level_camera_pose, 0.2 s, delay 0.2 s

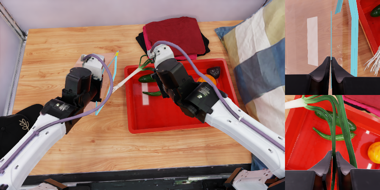R 77 655 340, -23 64 73, 89 -16 42, 5. L -162 707 346, 18 61 77, 96 5 -26, 1. Camera 866, 0 92 40, 100 0 0
R519664335477564573589484542005 L460677337518561577596505474001

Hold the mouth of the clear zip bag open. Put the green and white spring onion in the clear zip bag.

R519664335477564573589484543000 L460676337517560578597506474000
